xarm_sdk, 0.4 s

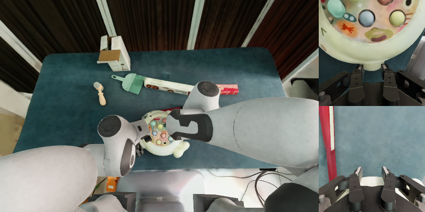R 376 -87 73, -5 13 -99, -94 -34 0, 42. L 281 125 73, 5 -12 -99, -89 -46 1, 33. Camera 112 6 875, 41 3 -91, 3 -100 -2
right.set_servo_cartesian([375.9, -86.7, 73.1, 179.9, 7.7, -70.0])
right.set_gripper_position(422)
left.set_servo_cartesian([281.1, 125.1, 73.4, 179.5, -7.4, -62.3])
left.set_gripper_position(327)

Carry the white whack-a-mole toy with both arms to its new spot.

right.set_servo_cartesian([351.4, -138.9, 68.6, 180.2, 8.3, -71.7])
left.set_servo_cartesian([275.3, 59.3, 73.7, 179.5, -7.9, -64.8])
left.set_gripper_position(0)
